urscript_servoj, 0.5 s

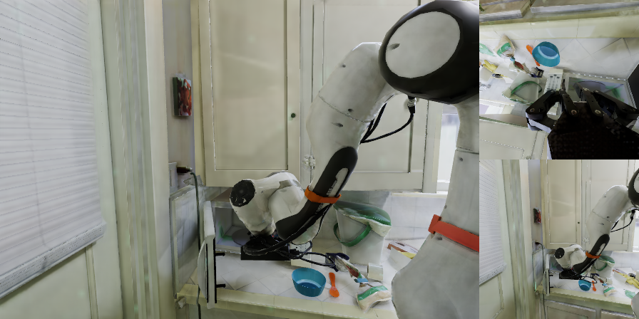R joints -20 -5 25 -145 -73 139 112, 504 -68 188, 35 -63 -69, 78 61 -16, 32. Camera -71 434 560, 85 -52 -10, -53 -85 -1
servoj([-0.3448, -0.0918, 0.4344, -2.5381, -1.2655, 2.4187, 1.9506])
rq_move(163)

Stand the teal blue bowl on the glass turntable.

servoj([-0.4286, 0.2428, 0.3860, -2.4721, -1.7833, 2.2968, 2.3471])
